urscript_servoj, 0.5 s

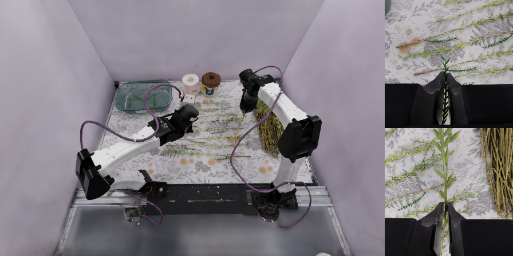R joints 22 113 105 -64 13 34, 401 -165 148, 38 -11 -92, -24 -97 2, 6. L joints -47 70 60 -36 -30 -27, 270 122 197, 79 -9 -61, -12 -99 -1, 5. Camera -145 41 850, 51 7 -86, 9 -100 -3
servoj([0.3805, 1.9657, 1.8390, -1.1194, 0.2325, 0.5852]) # right
rq_move(237) # right
servoj([-0.8200, 1.2201, 1.0559, -0.6358, -0.5321, -0.4670]) # left
rq_move(242) # left

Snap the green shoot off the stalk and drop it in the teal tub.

servoj([0.0023, 2.1300, 2.0547, -1.1099, -0.0278, -0.0395]) # right
rq_move(255) # right
servoj([-0.2400, 1.4171, 1.1352, -0.4161, -0.1539, -0.1210]) # left
rq_move(255) # left
